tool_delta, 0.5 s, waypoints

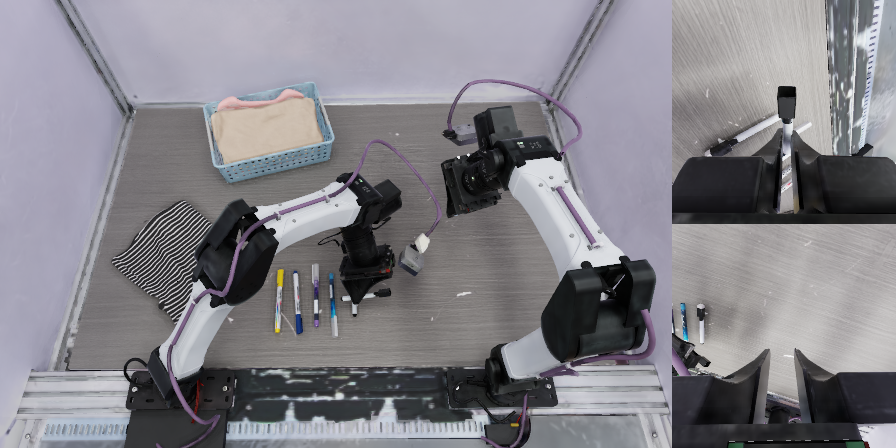R 223 778 471, -24 90 35, 94 11 33, 29. L 31 886 331, 28 80 -54, -22 -49 -84, 8. Camera 949, -2 87 49, 100 2 0

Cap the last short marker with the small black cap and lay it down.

R510528505494500484501 L504494488516479554492
